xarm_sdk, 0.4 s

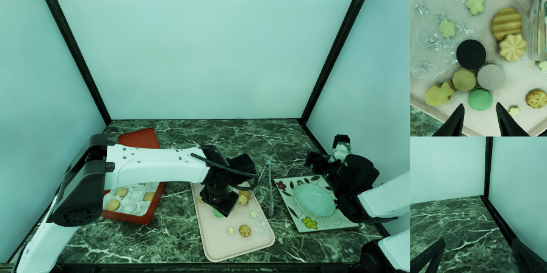R 352 -434 123, 96 -24 -15, -24 -97 -2, 94. L 190 -45 41, 12 -11 -99, -60 -80 1, 48. Camera -87 1 580, 76 1 -65, 0 -100 -1
right.set_servo_cartesian([352.4, -433.9, 123.1, -174.2, -81.4, -19.9])
right.set_gripper_position(850)
left.set_servo_cartesian([190.4, -45.3, 41.3, 179.3, -9.3, -36.9])
left.set_gripper_position(432)

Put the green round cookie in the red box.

right.set_servo_cartesian([352.4, -433.8, 123.1, -174.0, -81.4, -20.0])
left.set_servo_cartesian([187.2, -41.7, 19.8, 180.0, -7.7, -37.0])
left.set_gripper_position(423)
